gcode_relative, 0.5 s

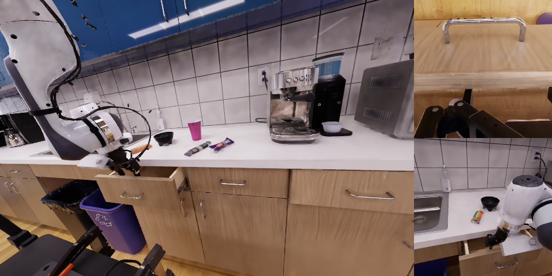R 471 240 126, 24 1 -97, -4 100 0, 87. Camera 85 -306 432, 90 33 -30, 30 -94 -14

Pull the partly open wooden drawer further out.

G91 G1 X-82.1 Y-3.7 Z0.2 A-0.1 B4.3 C0.0 S87.4
